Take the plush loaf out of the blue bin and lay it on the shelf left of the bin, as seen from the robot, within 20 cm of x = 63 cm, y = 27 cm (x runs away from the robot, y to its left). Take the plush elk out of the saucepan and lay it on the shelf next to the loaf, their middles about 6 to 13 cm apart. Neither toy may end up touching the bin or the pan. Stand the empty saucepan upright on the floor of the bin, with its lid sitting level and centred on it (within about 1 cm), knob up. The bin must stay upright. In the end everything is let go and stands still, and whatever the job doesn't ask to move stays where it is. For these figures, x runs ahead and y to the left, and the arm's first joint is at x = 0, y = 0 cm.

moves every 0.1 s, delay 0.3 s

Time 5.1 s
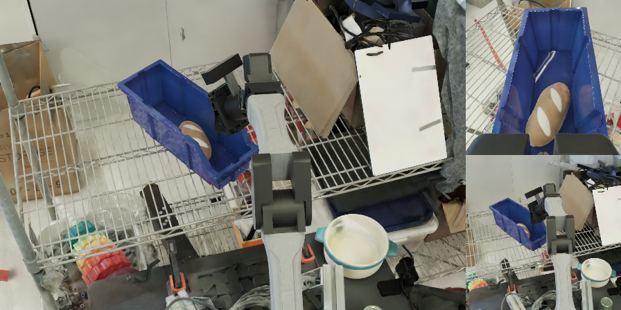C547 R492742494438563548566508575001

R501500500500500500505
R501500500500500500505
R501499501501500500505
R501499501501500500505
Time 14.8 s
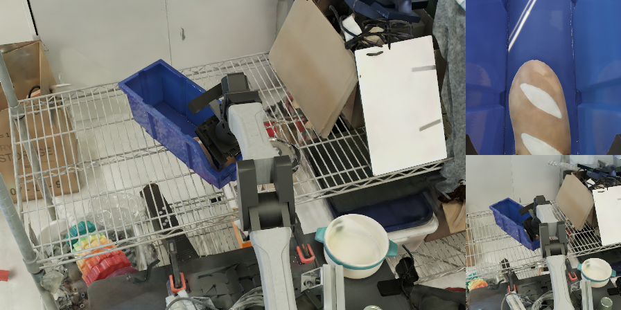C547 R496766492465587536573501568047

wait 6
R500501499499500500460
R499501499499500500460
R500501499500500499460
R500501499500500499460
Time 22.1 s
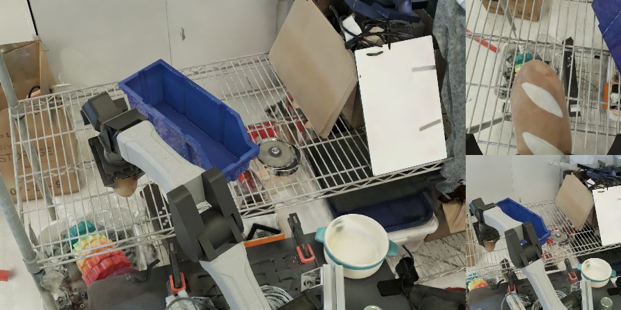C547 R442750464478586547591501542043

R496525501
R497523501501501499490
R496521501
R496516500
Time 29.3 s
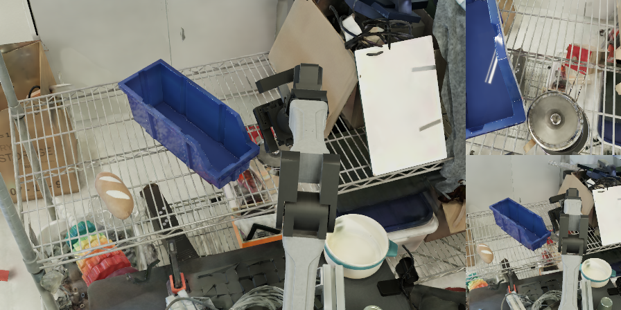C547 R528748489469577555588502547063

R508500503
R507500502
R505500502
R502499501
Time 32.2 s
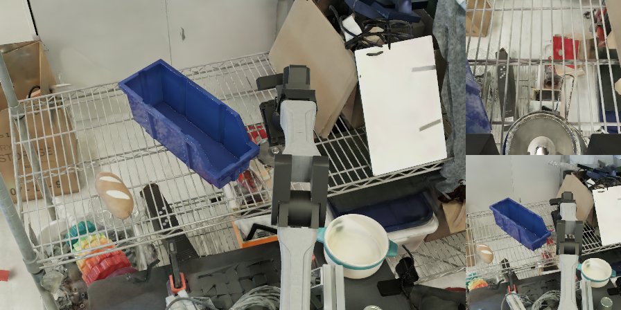C547 R527761500479581554595505530028

R497509502
R497509501
R497509500
R497509499
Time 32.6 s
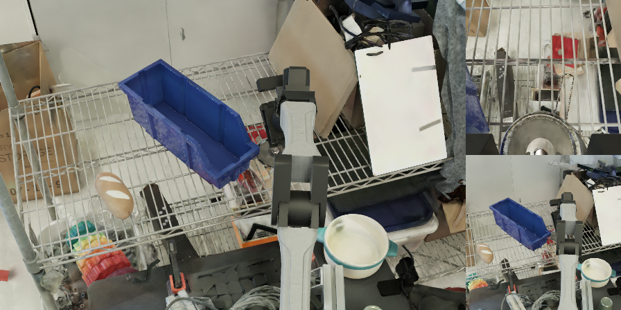C547 R527763501479581555595504529028

R497509499
R497509499
R497505499
R499502501
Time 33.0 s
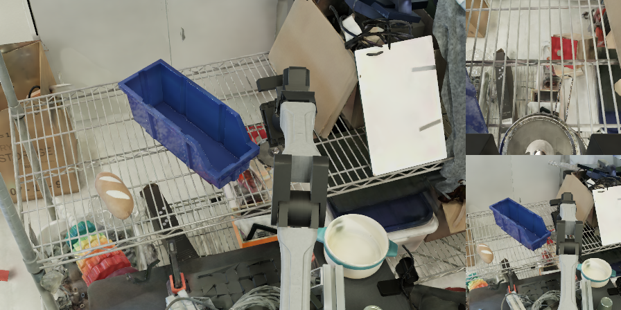C547 R527763501480581555596504529028

hold
hold
hold
hold
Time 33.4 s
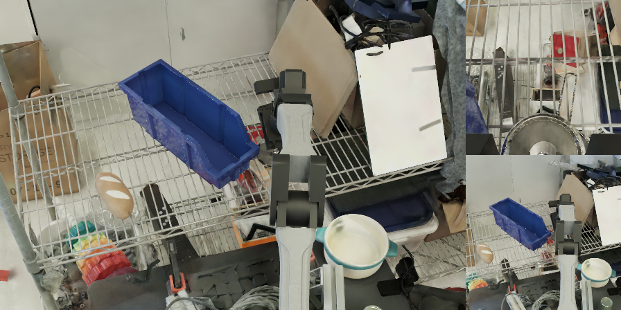C547 R526765501481582555596504528028

R501501499499500500472
R501500499500500500472
R500500499500500500485
R500500499500500500486
R500500499499500500486
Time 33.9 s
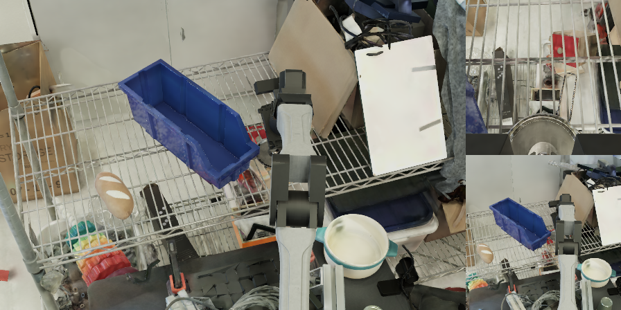C547 R526765501481582555596504528015

R500500498499500500486
hold
hold
R505493499
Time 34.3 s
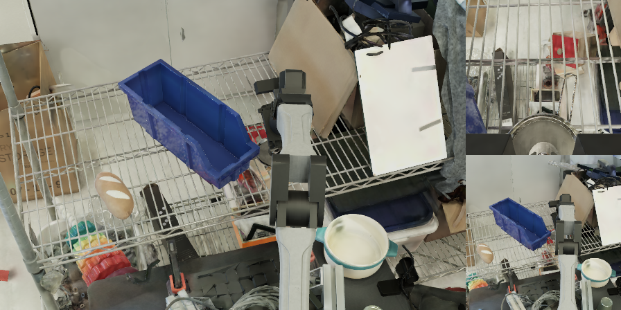C547 R526765501481581555596504528014

R510486499499500501490
R514475504502501502490
R517466511507501502490
R529465507507505502490
R537469501505507501490
R533474496503507500490
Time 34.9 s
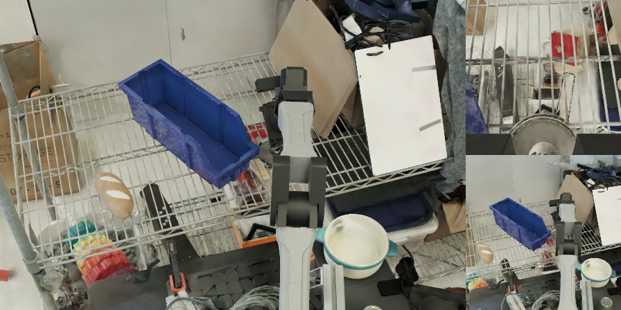C547 R528763501481582554596505527014

R536474494503508500490
R538474493503509499490
R539474492503509499490
R544474493504510499490
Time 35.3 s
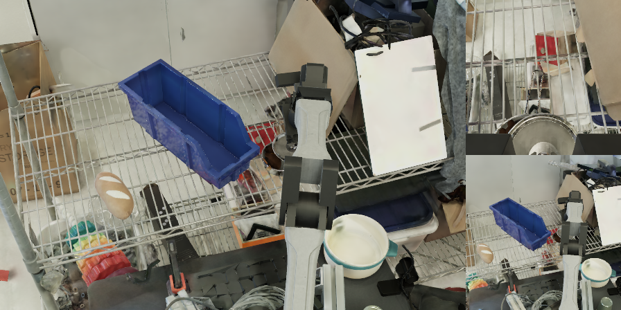C547 R538761501484581556598505520014

R547474494505511498490
R544475496505510498490
R537484499505509498490
R529490501506506498490
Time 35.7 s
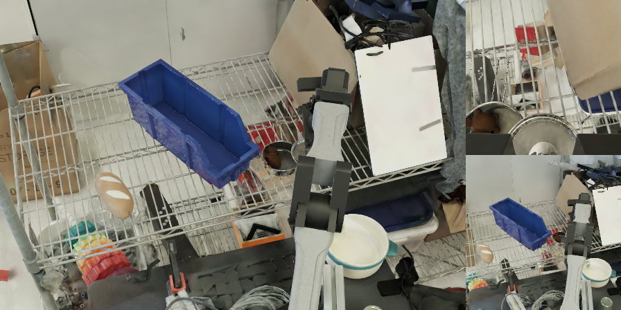C547 R550763497489583554599506511014

R522497503505505498490
R514500504505503498490
R510494508507502498490
R507495510507501498490
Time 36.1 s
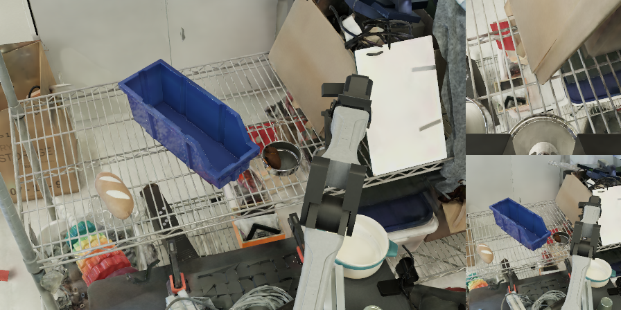C547 R561766494495585553600505502014

R507492509507501498490
R507489510507501498490
R507489508506501498490
R506491505504501499490
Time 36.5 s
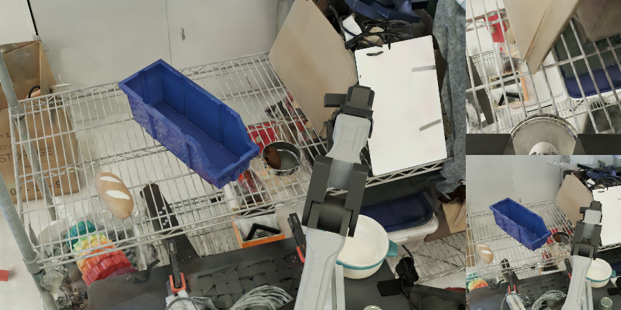C547 R562771492495585552600505500014

R505494502503501499490
R505497502503501499490
R505498501
R504497499
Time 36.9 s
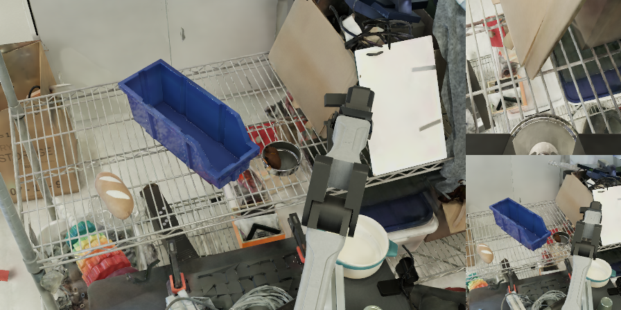C547 R563772494496584554600504501014

R504496498
R504496497
R504496497
R503496497
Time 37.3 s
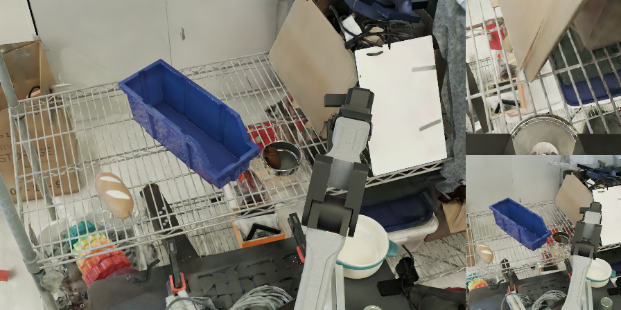C547 R563772495497583556600503501014

R503496497
R503496498
R503496498
R502496498
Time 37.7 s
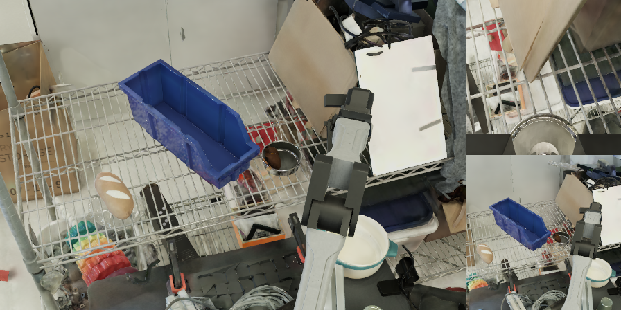C547 R563772495497582557600503501014

R502496499
R502497498
R502497499
R502497499
R501497499
R501497499
R501497499
R501497499
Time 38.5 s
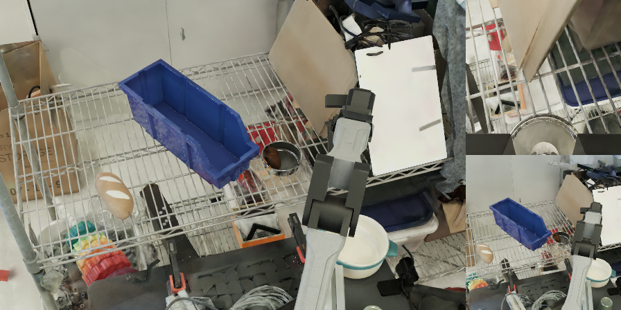C547 R563772495497582557600504500014

R501497499
R501497499
R501497499
R501497499
R501497499
R501497499500500500524
R501498499500500500524
R501498499500500500523
R499498507
R494497512504498500500
R492497513505498500500
R494497512505498500500
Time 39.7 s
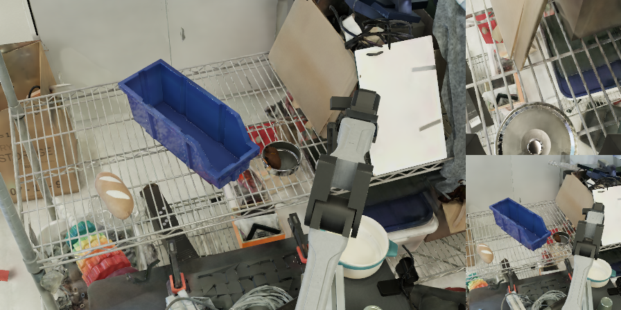C547 R566772491498585553600504497039

R492488508503498500500
R490480502500498501500
R484467501500499501500
R479458502502500501500
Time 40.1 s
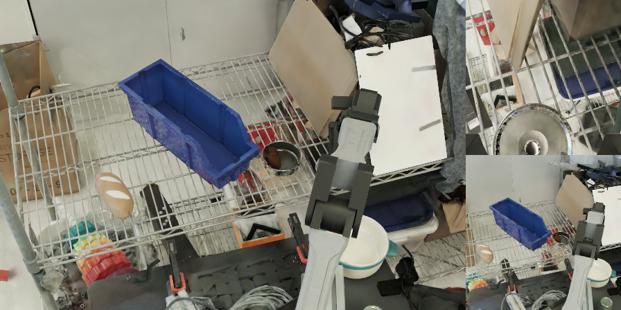C547 R566772492498584554600504498038

R468462499502500502500
R460470496
R458481492500500502500
R457496488497500503500
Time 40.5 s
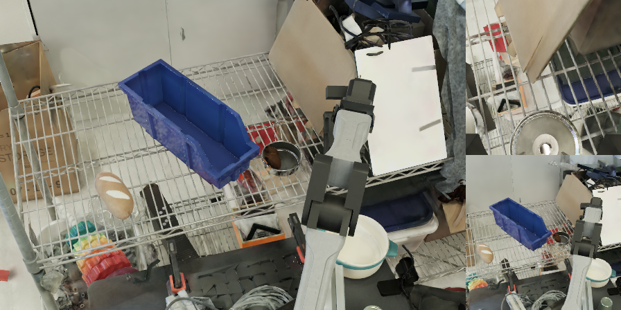C547 R562763494497582557600504500038

R459505486496500503500
R463507487496500502500
R474506490497501501500
R478502493499501501500
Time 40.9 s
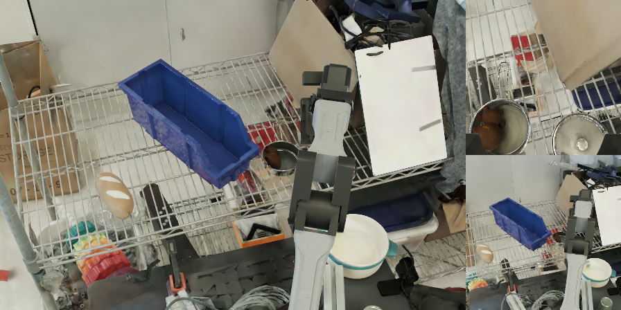C547 R547754493494581559600505504038

R482501494500501500500
R483501493
R485502494499501500500
R487503496
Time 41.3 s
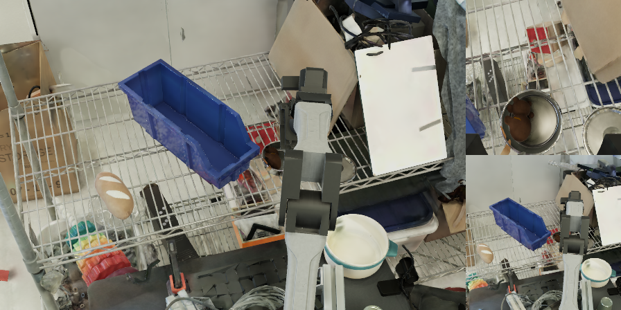C547 R536755490491582556600507506038

R489504496
R492505495
R493505495498501501500
R493504496
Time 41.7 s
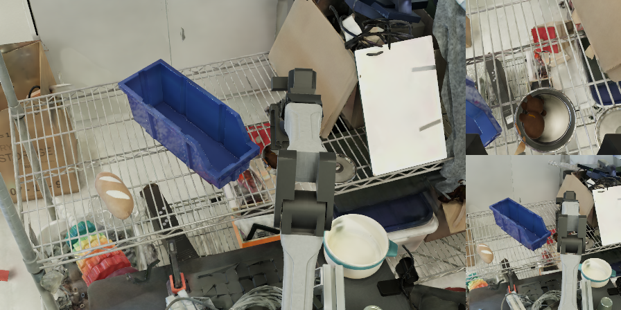C547 R531755489490582556600507507038

R492504496
R493504495
R495504495
R498503496
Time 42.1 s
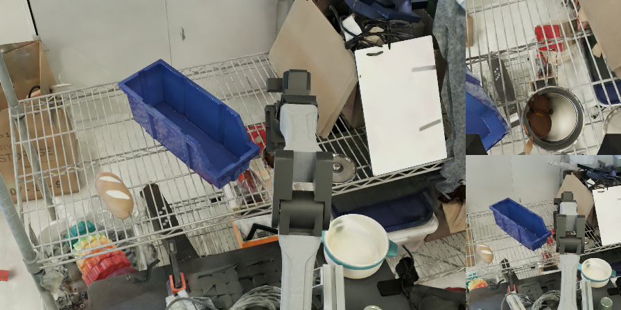C547 R528755489490583555599508507038

R501503497
R501503497
R501503497
R501502499
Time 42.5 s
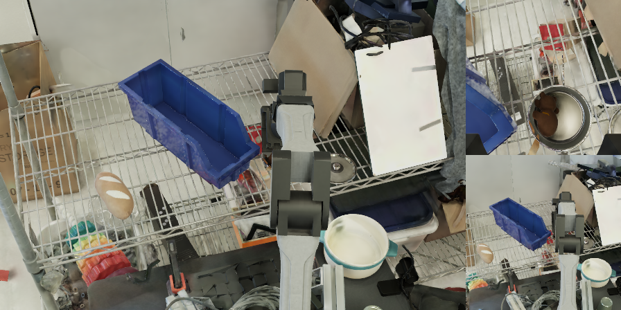C547 R526755488489583555599508508038

hold
hold
hold
R499505505500492502500
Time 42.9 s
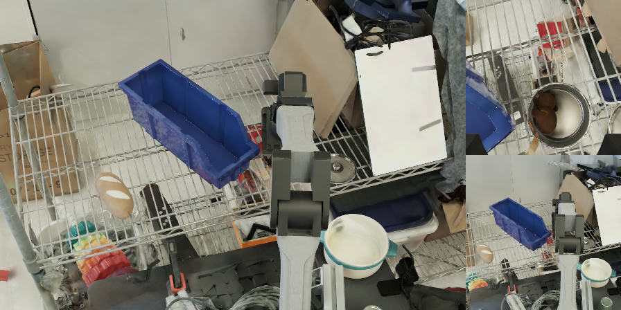C547 R526756488490583555599508506038

R498510509500485504500
R499519520500480506500
R500529525499480506500
R502537516496484505500
R501543505493488504500
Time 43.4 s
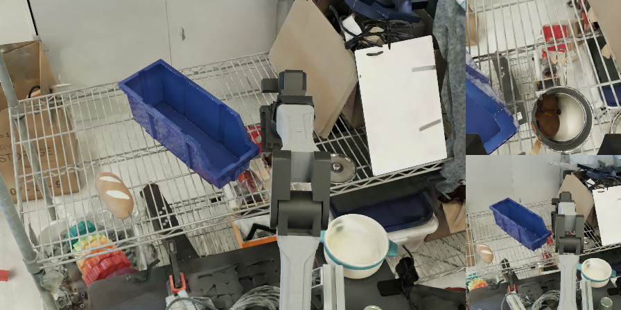C547 R525754490485581556599509513038

R499540501493490503500
R498533505495491503500
R499529505496493502500
R500528502496494502500
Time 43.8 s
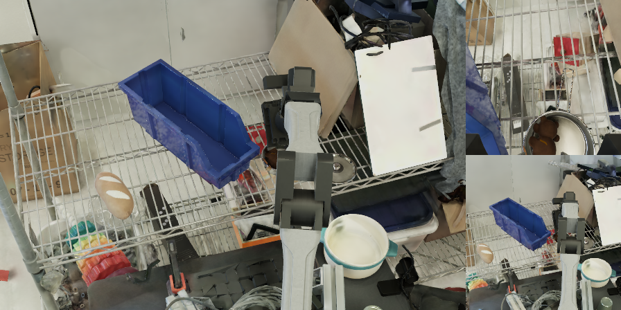C547 R527760497476579556596512525038

R501529498495496502500
R501529497495496502500
R502529497495497502500
R502529497495497501500
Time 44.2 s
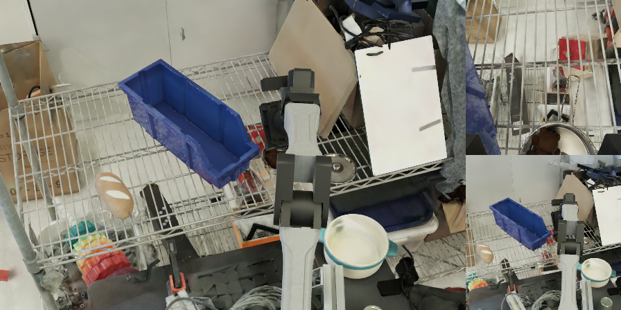C547 R526763501472579555595513530038

R502529497495498501500
R502527497496498501500
R502524496496498501500
R501522497496498501500
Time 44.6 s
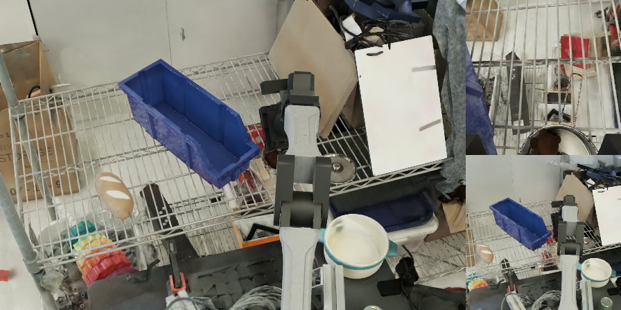C547 R526766501471579554594514531038

R501522497496498501500
R502522497496498501500
R502521497497498501500
R501519496497498501500
R502512496
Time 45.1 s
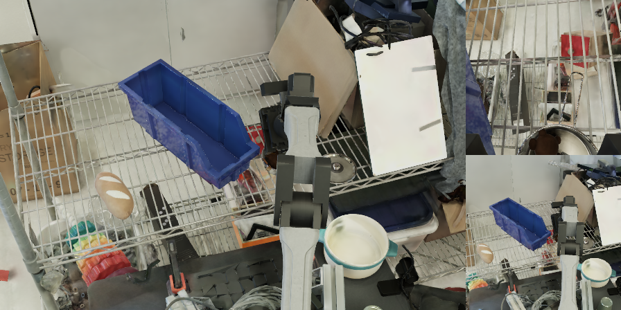C547 R526767501471579553594514531038

R501507497
R500504498
R499504498
R499503498
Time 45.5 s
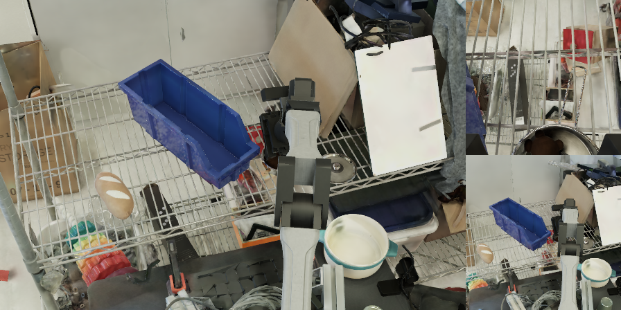C547 R526771501469580551594515532038

R499503498
R500502499
hold
hold
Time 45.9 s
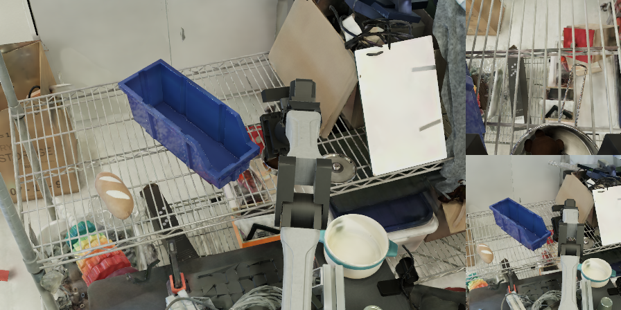C547 R526772500469580551593516532038

hold
R500500499499500500462
R500500499499500500462
R500500499499500500469
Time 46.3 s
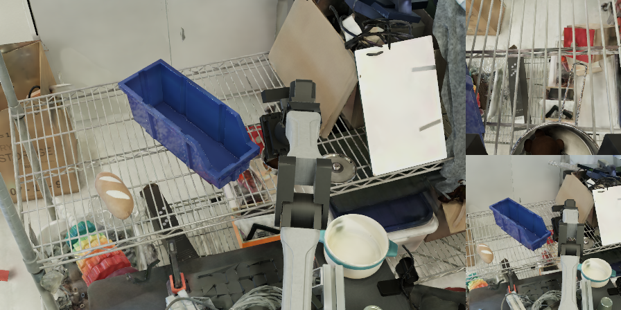C547 R526772500469580551593516532038

R500500499499500500470
R500500499499500500470
hold
hold
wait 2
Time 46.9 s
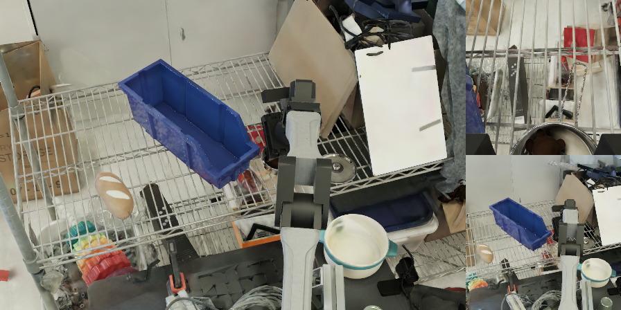C547 R526772500469580551593516532031

R500494496498500500490
R500487494497500500490
R500479495
R500471498
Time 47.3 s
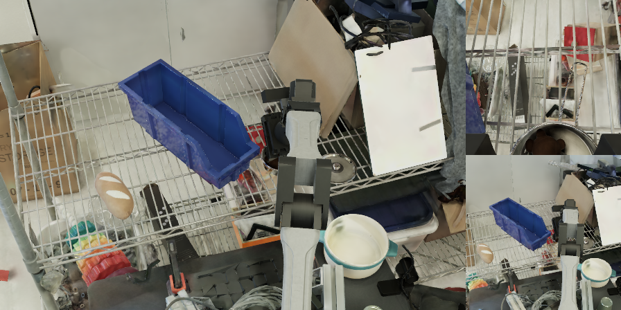C547 R526772500469581550593516532031

R501468504504500500490
R501468508506500500490
R501478507505500500490
R501480506505500500490
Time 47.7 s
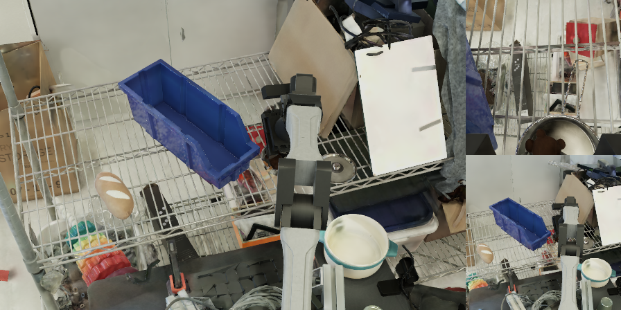C547 R526768498468582547593518532031

R501485506504500500490
R501488505503500500490
R501488505504500500490
R501490506504500500490
